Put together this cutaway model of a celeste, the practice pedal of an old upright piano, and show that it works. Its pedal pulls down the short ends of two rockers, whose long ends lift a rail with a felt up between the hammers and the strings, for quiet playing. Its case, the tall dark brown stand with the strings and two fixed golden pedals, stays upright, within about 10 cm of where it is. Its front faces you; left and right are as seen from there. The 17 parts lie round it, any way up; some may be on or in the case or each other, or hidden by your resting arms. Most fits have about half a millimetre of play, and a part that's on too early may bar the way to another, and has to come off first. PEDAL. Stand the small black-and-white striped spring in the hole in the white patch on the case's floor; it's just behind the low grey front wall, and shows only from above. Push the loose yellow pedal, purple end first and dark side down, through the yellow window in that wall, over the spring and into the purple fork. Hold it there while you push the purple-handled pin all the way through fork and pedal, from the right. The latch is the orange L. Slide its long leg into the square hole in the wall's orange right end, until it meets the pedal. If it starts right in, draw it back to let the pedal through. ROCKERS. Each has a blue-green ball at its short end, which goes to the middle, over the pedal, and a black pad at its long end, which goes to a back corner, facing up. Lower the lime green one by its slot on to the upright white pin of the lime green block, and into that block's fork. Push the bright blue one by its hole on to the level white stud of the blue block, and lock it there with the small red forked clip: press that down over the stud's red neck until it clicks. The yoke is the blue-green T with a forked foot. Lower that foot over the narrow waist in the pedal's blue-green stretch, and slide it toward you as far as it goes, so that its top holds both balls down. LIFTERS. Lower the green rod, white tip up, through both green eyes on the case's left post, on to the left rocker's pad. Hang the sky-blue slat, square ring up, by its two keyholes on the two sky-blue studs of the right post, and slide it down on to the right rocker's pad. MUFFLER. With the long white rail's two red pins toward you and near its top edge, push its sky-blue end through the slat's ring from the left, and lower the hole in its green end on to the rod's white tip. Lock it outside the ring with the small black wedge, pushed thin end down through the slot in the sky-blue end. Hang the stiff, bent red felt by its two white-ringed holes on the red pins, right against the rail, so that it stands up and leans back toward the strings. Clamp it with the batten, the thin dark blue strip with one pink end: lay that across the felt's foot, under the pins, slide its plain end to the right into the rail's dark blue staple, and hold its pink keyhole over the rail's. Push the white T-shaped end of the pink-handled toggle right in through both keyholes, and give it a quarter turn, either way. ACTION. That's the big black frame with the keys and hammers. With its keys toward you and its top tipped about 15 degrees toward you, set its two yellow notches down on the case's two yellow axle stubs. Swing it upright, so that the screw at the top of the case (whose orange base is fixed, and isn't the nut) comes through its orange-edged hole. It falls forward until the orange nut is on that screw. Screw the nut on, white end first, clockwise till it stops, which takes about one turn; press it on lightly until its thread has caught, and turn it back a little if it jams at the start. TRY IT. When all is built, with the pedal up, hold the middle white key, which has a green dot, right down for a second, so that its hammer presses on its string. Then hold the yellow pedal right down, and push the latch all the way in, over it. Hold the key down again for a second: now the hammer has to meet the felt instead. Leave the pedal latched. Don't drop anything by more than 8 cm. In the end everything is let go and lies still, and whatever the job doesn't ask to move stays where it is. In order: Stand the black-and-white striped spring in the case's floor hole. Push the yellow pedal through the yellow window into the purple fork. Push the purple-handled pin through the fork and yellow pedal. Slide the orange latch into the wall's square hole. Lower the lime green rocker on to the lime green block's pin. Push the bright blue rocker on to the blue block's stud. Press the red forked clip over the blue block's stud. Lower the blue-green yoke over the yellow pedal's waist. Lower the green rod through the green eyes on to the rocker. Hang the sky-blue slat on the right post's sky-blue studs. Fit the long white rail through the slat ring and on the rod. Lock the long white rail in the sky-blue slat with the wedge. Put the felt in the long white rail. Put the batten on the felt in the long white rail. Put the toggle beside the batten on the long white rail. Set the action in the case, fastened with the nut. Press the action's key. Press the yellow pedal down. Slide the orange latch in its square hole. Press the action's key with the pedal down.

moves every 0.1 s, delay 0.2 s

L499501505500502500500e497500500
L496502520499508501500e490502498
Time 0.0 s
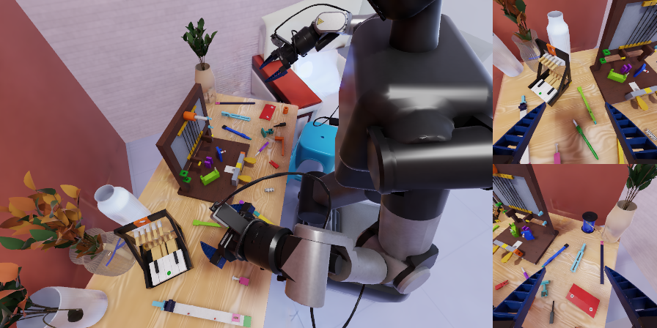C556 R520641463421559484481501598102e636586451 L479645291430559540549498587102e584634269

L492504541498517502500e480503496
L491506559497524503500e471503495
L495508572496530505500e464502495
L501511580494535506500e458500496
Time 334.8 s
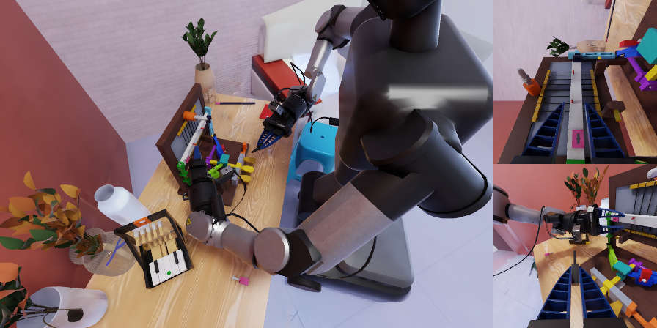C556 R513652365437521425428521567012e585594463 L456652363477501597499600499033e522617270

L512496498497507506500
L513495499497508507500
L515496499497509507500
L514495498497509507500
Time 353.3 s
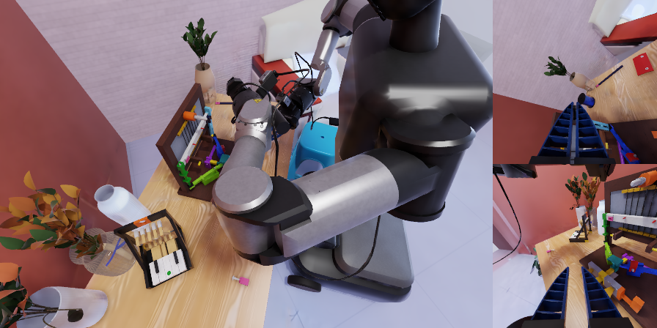C556 R520650373437521425428521567021e589585467 L493613403480527594561579490005e503576273

L496501501500496495496
L497501501500496494496
L497500502501496495496
L499500502501498497496
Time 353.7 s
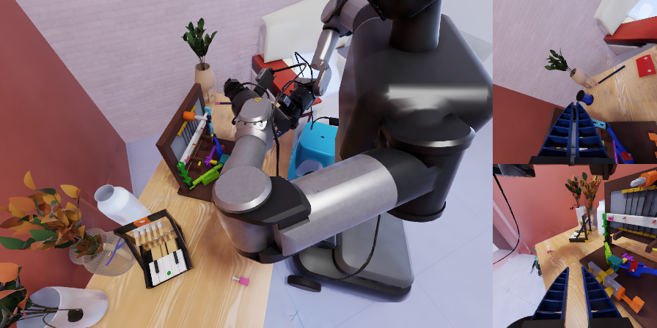C556 R520650373437521425428521567021e589585467 L490614402475528593567574495005e502577274

hold
hold
hold
hold
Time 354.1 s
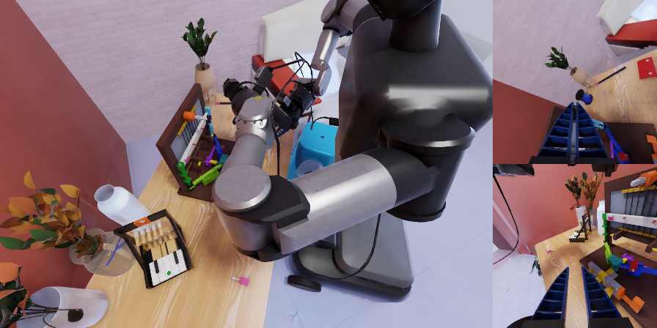C556 R520650373437521425428521567021e589585467 L490613403474528592570572498005e502577275

L495502500501494493496
L489503499501489487496
L489503500501488486496
L489502500502488486496
L490501500502488486496
L489503499501488486496
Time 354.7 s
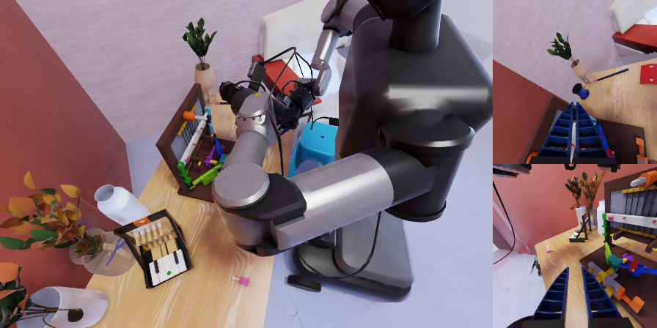C556 R520650373437521425428521567021e589585467 L486615402466532588581558510005e502579277

L489503499501488487496
L489502498502487487496
L490503498502487486496
L491504498501488486496
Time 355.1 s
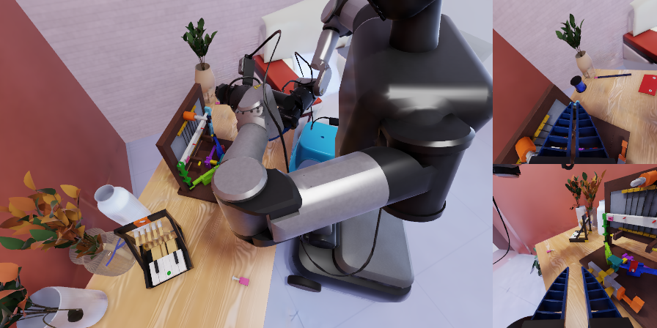C556 R520650373437521425428521567021e589585467 L481617401457539582588540527005e501579280

L491505497501488486496
L492504497501488486496
L493506496500488486496
L493505496500487487496
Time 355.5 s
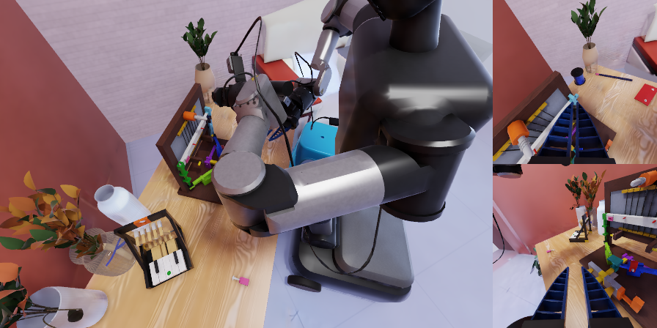C556 R520650373437521425428521567021e589585467 L477619400452547574588520544005e501580284

L494506495500487487496
L496507495501488486496
L496508494501488486496
L496509493500488486496
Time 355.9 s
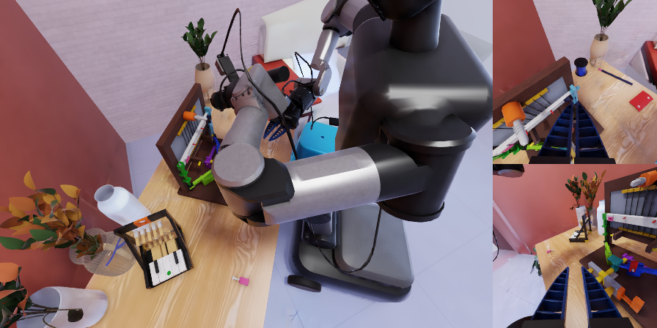C556 R520650373437521425428521567021e589585467 L475623398450558565580502560005e500580288

L498510492499488487496
L500509491499489488496
L501507494499493492496e501506504
L500508493499493492496e501507503
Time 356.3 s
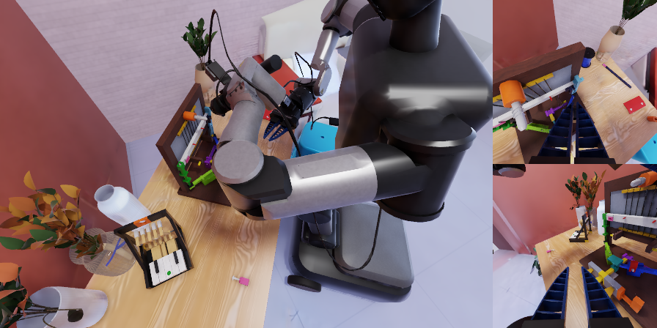C556 R520650373437521425428521567021e589585467 L474627394452568556567487573005e500581291

L503511492499492489496
L502510492499492490496
L503509492499492492496
L504511491499492491496
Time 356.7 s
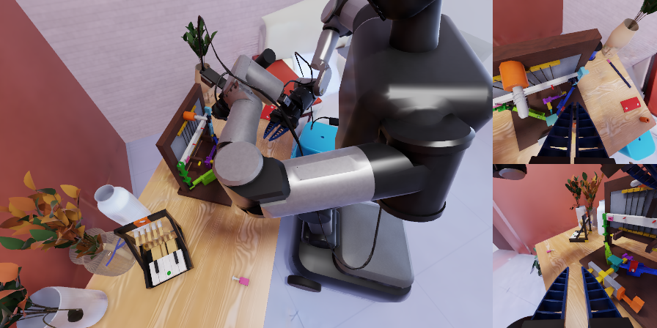C556 R520650373437521425428521567021e589585467 L475631391456575550556480580005e501583292

L504511491499492490496
L501506494499495494496
L503506495499495494496
L505509492498493491496
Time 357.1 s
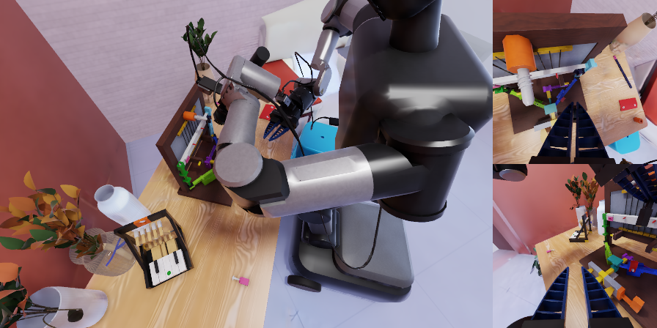C556 R520650373437521425428521567021e589585467 L477635388461580545545475586005e501584292

L505510491498492491496
L505509491498492491496
L506510491498492490496
L505509491498492490496
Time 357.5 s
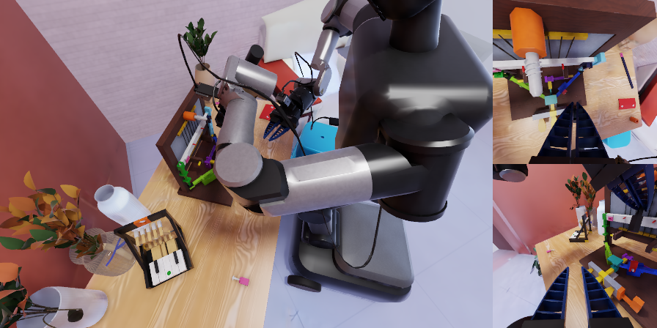C556 R520650373437521425428521567021e589585467 L479638384467586539532472590005e501584293

L506509491498491490496
L507509491498491490496
L507508492498492491496
L507507491498492490496
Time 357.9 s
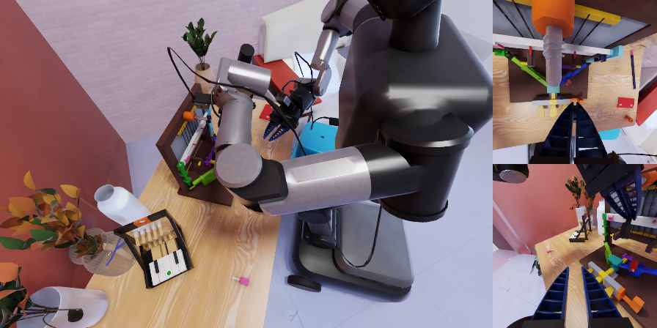C556 R520650373437521425428521567021e589585467 L481642381475591533516471594005e501585294

L508507491497492490496
L507507491497492491496
L508507492498492490496
L509507491497491489496
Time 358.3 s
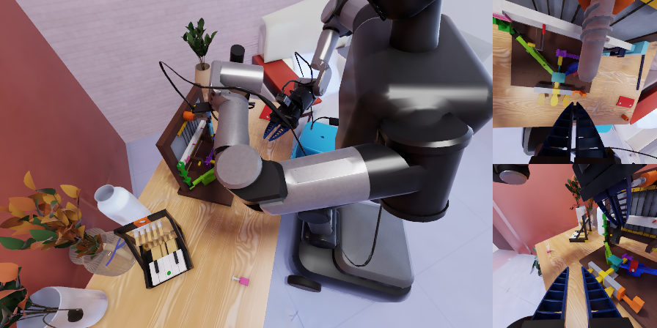C556 R520650373437521425428521567021e589585467 L484645377485595527501473596005e501587295

L508506492497492491496
L509505493497493491496
L510505491497492490496
L509505492497492491496
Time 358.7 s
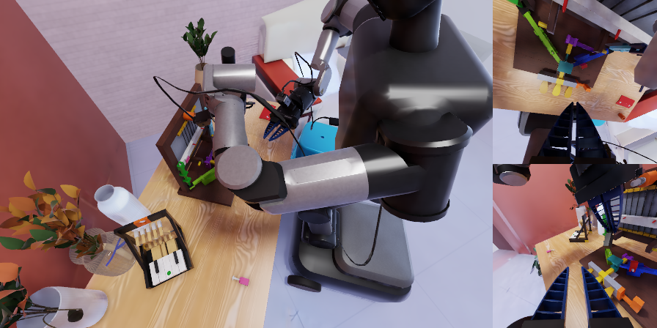C556 R520650373437521425428521567021e589585467 L488647374496597522486477596005e502588296

L509505492497492491496
L511504492497492490496
L510504493497493490496e499495499
L511504493497492490496e498493499
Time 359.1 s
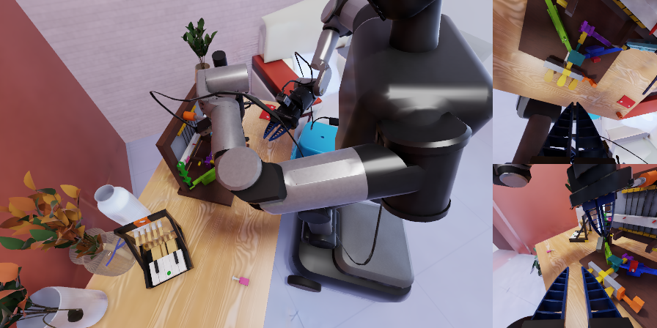C556 R520650373437521425428521567021e589585467 L491649371505598519474483595005e502589296

L508503490496491491496
L508503491496493492496
L509503491496493492496
L510503493497493491496
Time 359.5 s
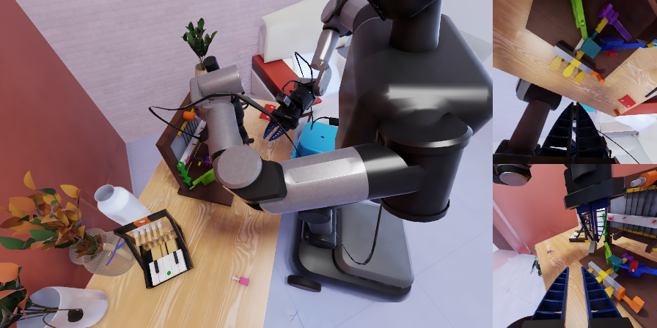C556 R520650373437521425428521567021e589585467 L497650368518597516461492592005e502588296

L509503494497494492496
L507502495497495493496e498494498
L507502495498496494496e498492498
L503502493497495496496
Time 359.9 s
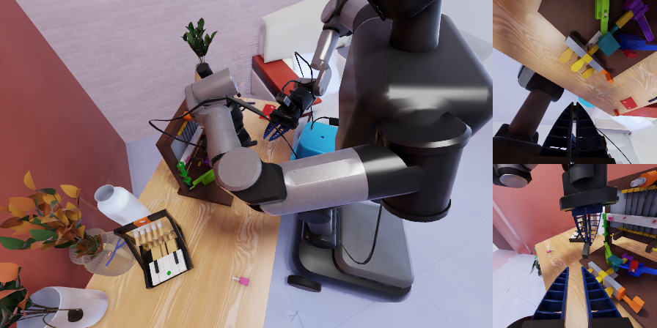C556 R520650373437521425428521567021e589585467 L501651365529595513451503587005e502589295

L503502494497495496496
L504502495498496495496
L505502495498497496496
L504502496498497496496e499495497
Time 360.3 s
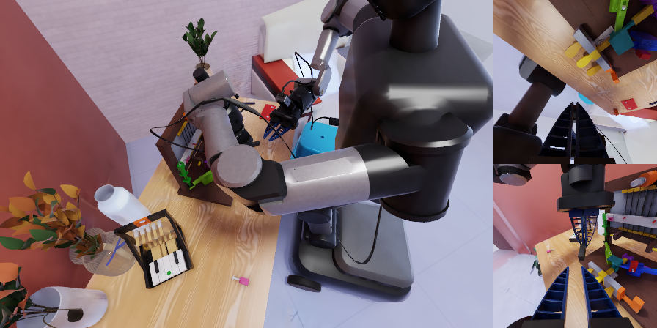C556 R520650373437521425428521567021e589585467 L503652363535593513446509584005e502587295

L503501497499498497496e498494497
L500501495499498498496
L502501496499498498496
L502502496498497497496
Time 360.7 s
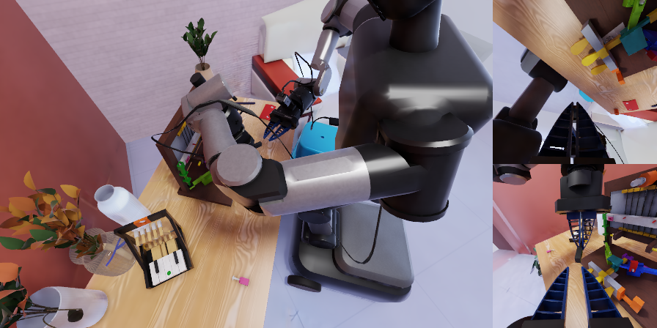C556 R520650373437521425428521567021e589585467 L505652362540591513444513582005e501587294

L503502495498497497496
L504502496498497497496
L504502496499497496496
L503502495499497496496e499495498
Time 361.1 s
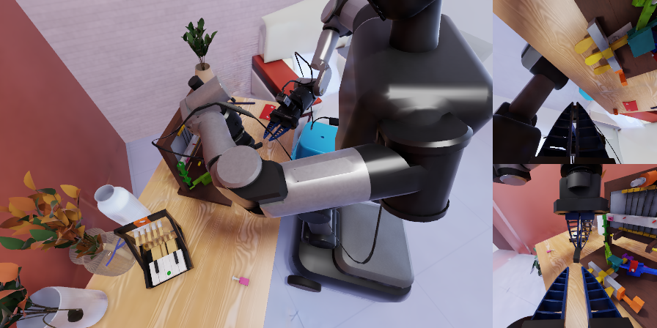C556 R520650373437521425428521567021e589585467 L506653361543589513441517579005e502587294

L502501495498497497496e498494498
L501501495498498498496
L501501497
L500501498
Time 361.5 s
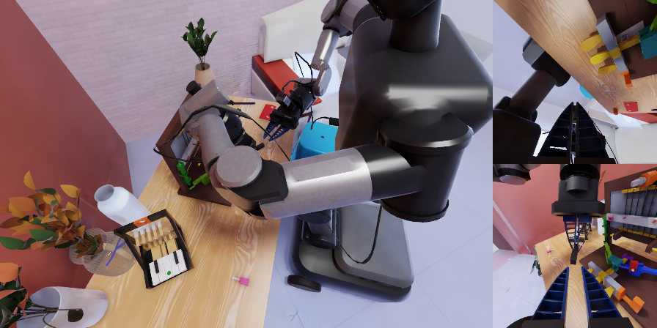C556 R520650373437521425428521567021e589585467 L508653360547587513439521577005e501587293

L499501498
L499501498
L499501498
L500501498
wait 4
R499495502502501497518
R499490505503502493518
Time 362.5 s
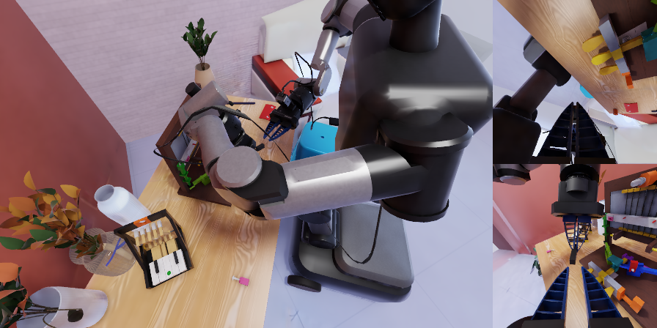C556 R520650373437521425428521567021e589584467 L508653360548587513439522576005e501587293

R499485506503502492511
R500486506504502492500
R499490504503501496500
R498493504503502491500
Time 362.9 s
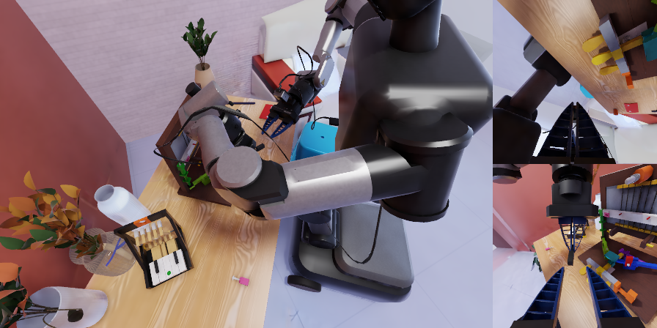C556 R520647375437529428432524569038e591579468 L508653360548587513439522576005e501587293

R497496506505504484500
R496493504504504483500
R496496503503504480500e474464498
R497499503500503478500e472465496
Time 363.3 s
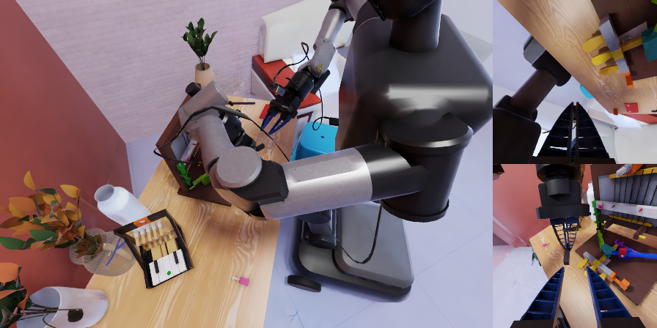C556 R518645378439543433440530574038e591570469 L508653360548587513439522576005e501587292

R497500503498503476500e472467494
R495500504496502480500e477476494
R494501504494501482500
R495505504492501484500
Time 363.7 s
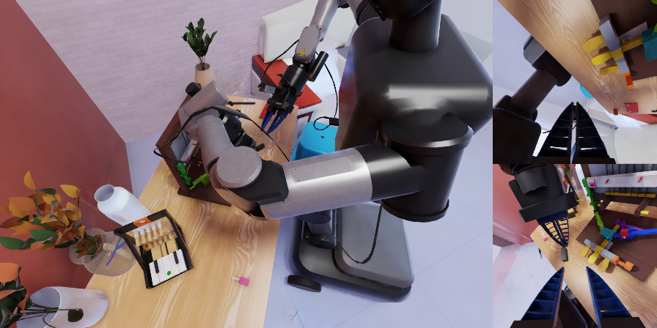C556 R518646379452558435455548576038e582561468 L508653360548587513439522576005e501587292

R496506503491502485500
R498507502489503485500
R499507501488502485500
R499507501487502486500
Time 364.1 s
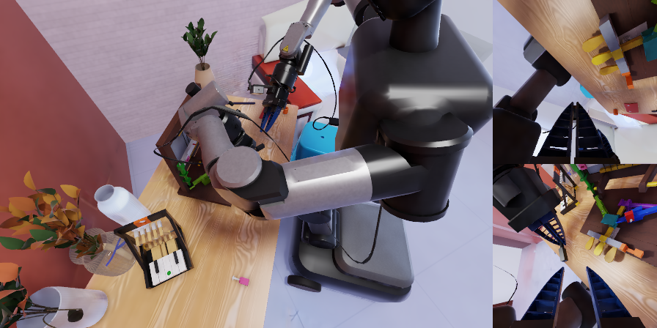C556 R517647380465559428471566569038e577560467 L508653360548587513439522576005e501587292

R499507500486502488500
R500507499484503490500
R500507499484504490500
R501507499483504491500
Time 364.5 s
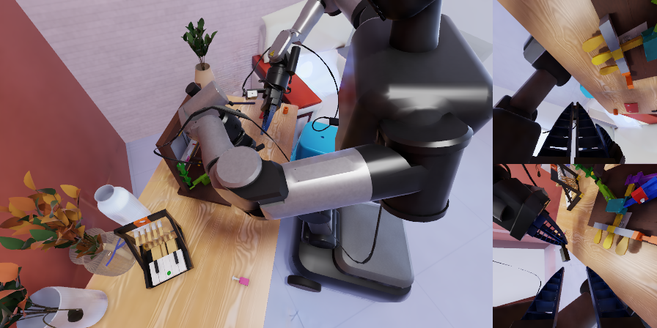C556 R517649379473549417486583554038e575567466 L508653360548587513439522576005e501587292

R501506498483503493500
R501506499490502496500
R501505498490503497500
R501502497486504497500
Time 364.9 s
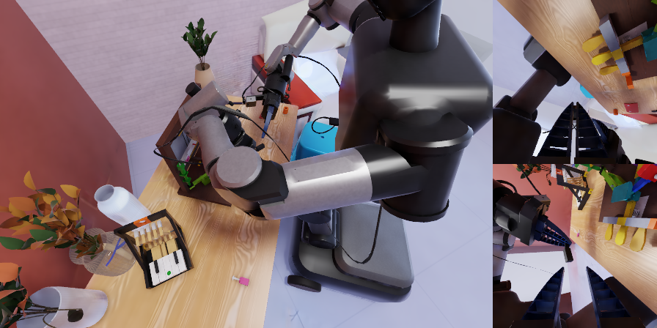C556 R518650379474533409497594535038e574578466 L508653360548587513439522576005e501587292

R502505498488503497500
R501504498489503498500
R500502497486504498500
R501504497488503497500
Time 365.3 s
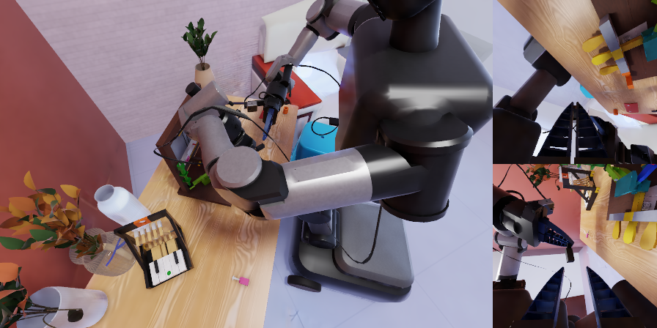C556 R518651378471517406502598518038e574587463 L508653360548587513439522576005e501587292

R501504497488503497500
R500502497486504498500
R502504497489503498500
R501504497488503498500
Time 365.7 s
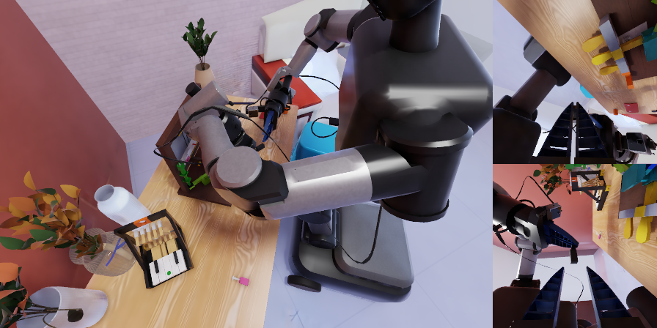C556 R518651376468500405505600499038e574597459 L508653360548587513439522576005e501587292

R500502497486504498500
R501504497488503498500
R501503499494502499500
R499502500
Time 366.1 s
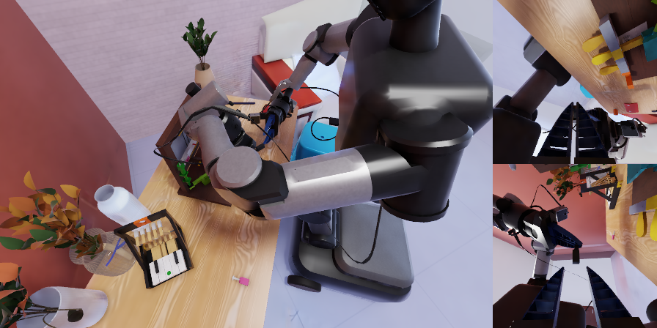C556 R519652375464484408507598480038e574607453 L508653360548587513439522576005e501587292

hold
hold
hold
R499499497500500499489
R498499493501500499489
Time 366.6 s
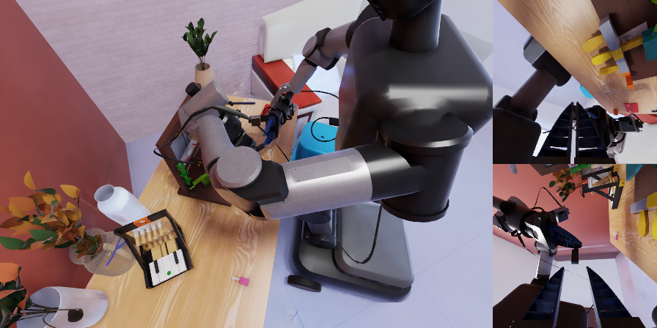C556 R519652375462482409507597477038e575610451 L508653360548587513439522576005e501587292

R497498492501500499493
R496497493
R496497493
R497497493
